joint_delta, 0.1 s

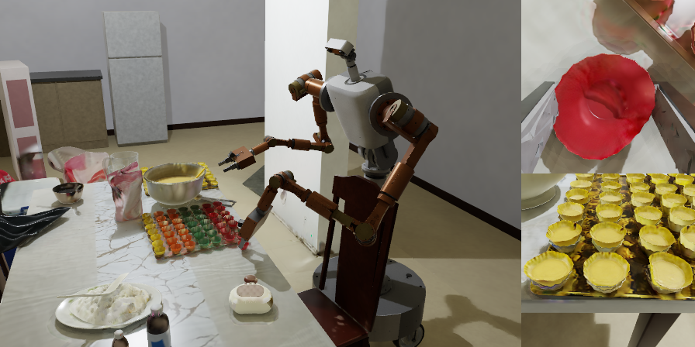R joints 94 -88 -65 -117 22 32 -7, 431 -464 85, 93 -1 -36, -1 -100 2, 84. L joints 30 75 -57 -92 -32 84 -12, 549 226 32, 32 -29 -90, -67 -75 0, 40. Camera 1016 1677 857, -32 -88 -34, -94 34 0

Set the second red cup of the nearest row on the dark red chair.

R497502500501503497501499 L501500500502499497506515
